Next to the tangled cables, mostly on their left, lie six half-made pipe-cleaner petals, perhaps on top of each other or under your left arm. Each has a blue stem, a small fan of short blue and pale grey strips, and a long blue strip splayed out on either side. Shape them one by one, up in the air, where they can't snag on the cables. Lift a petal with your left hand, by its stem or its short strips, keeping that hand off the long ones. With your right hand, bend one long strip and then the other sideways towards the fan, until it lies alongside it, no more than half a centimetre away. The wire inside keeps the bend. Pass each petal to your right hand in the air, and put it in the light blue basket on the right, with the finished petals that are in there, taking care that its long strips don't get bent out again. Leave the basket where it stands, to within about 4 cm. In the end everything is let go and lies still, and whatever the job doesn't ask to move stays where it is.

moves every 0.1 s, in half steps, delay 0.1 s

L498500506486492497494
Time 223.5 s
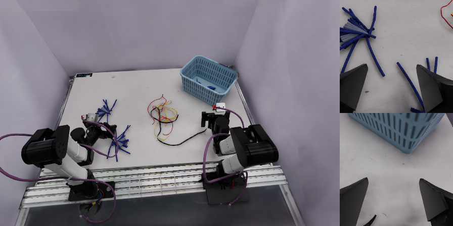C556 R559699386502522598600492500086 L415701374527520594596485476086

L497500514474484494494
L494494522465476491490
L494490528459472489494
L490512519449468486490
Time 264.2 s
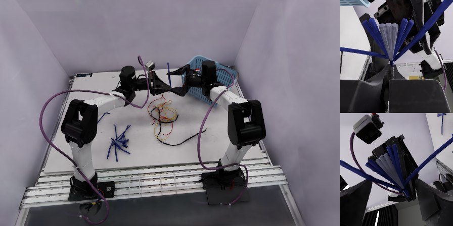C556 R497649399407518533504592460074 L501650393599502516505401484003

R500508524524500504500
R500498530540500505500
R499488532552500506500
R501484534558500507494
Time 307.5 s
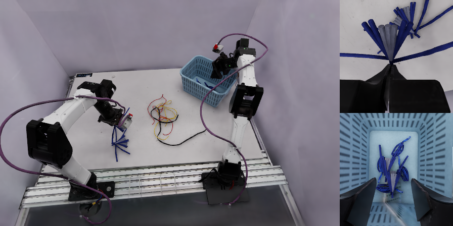C556 R562672441437562547559498581059 L432683361522597493466501406003

R487426487505502535500 L565472509481472466497
R478428476499502538500 L573470514479470462497
R464434469491502541500 L581466517479468460497
R451454458478502544505 L590460526476462456497
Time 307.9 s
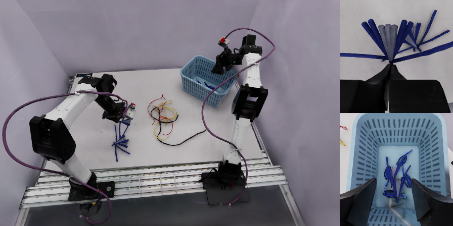C556 R560660439429550550559504581059 L439679364536593492479500402003

R448466454472504546505 L596458528472462453497
R444478453466504543506 L600458528468462453497
R444484455464502541500 L600458524466464453497
R443484459464502541500 L597458522464464453497
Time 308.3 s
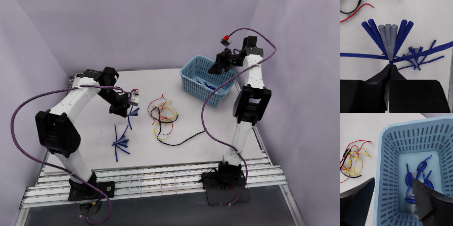C556 R554656431421541546558524578065 L449674370553585493497494400003

R437490457464500541500 L595456522462466453497
R434494454463500539500 L592456526460466454497
R435488458465500539500 L592456530462468455497
R437484461465500539506 L590456530460468454497
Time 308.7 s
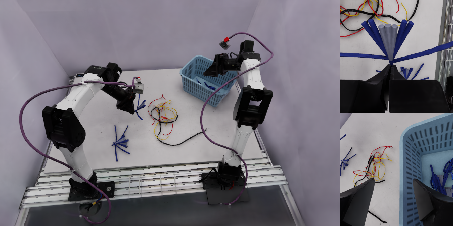C556 R546655423415534541553547571066 L459670373567573491512477403003

R439484463465500539506 L588454529462470455497
R441486463465500539507 L586450533462470455497
R441486465465498537500 L585450535462472455497
R441484465465498537500 L583450535462472453497
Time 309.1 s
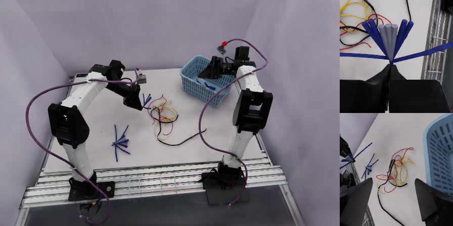C556 R537654416411525537544566561073 L468667377579561491523457413003

R443482467467498537500 L581450537462474453497
R445482467467500537500 L577452535460476454497
R446480469469500536500 L574456530458478454497
R450476476471500532505 L572454530460478454497
